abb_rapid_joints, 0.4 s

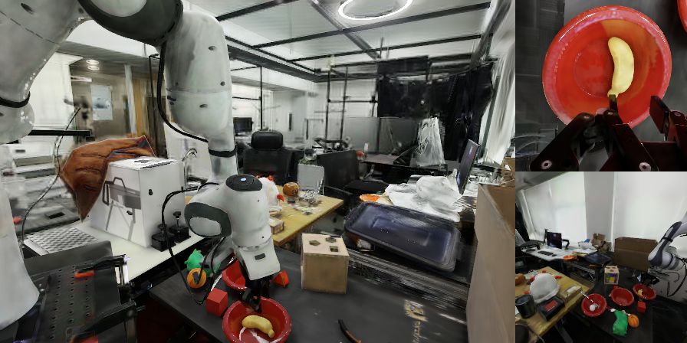R joints -34 45 20 -133 29 187 12, 491 -126 109, 22 12 -97, 87 42 25, 41. Camera 164 -563 564, 57 80 -21, 82 -58 1
MoveAbsJ [-34.4,44.9,19.6,-132.7,29.1,187.3,12.5], vmax, fine, tool0;
g_MoveTo 40.6;

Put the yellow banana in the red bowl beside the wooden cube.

MoveAbsJ [-31.6,57.6,19.2,-124.0,28.5,192.2,12.7], vmax, fine, tool0;
g_MoveTo 40.8;
